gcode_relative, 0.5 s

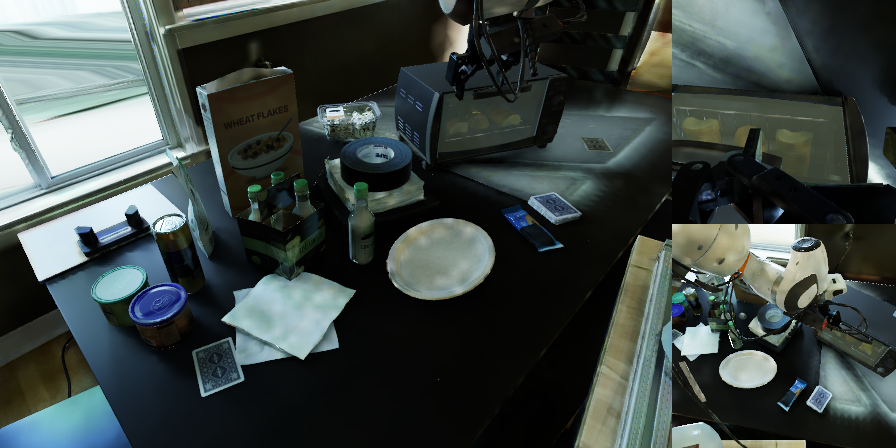R 477 -362 230, 10 -28 -95, 60 78 -17, 88. Camera 177 511 545, 51 -62 -59, -80 -60 -4

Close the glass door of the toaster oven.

M2
